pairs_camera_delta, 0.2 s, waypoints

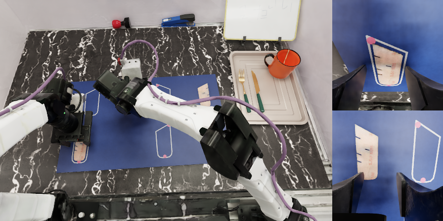R -97 -35 746, 2 -27 96, 99 -10 -5, 54. L -292 103 715, 0 34 94, 100 -4 1, 60. Camera 702, -1 -44 -90

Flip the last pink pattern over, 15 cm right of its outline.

R: position x=+15 y=-2 z=-39 rotation rx=+2.8 ry=-4.0 rz=+2.3 grip=+1 | L: position x=+1 y=-5 z=+9 rotation rx=+2.5 ry=+0.0 rz=+0.0
